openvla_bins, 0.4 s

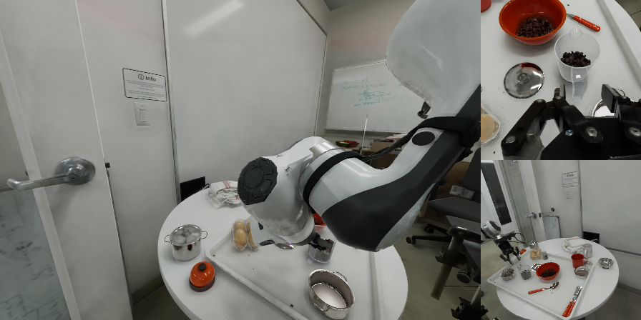R 191 224 455, 50 58 65, 69 19 -70, 50. Camera 436, 2 -97 -24

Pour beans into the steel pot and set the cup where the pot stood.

139 140 140 128 128 127 152
